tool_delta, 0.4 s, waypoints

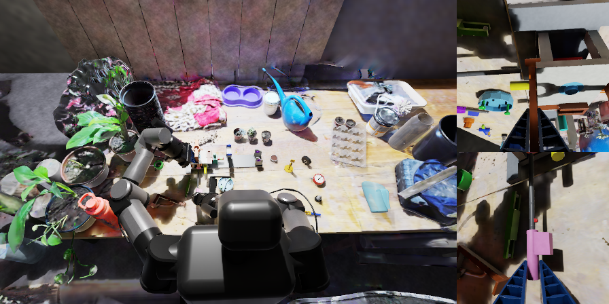R -138 1111 401, -46 75 48, 86 50 4, 13. L -147 1052 565, 51 86 2, -1 -1 100, 8. Camera 1154, 1 86 51, 100 -1 0

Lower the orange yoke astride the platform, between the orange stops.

R505500504502500501487 L500500501500500500492
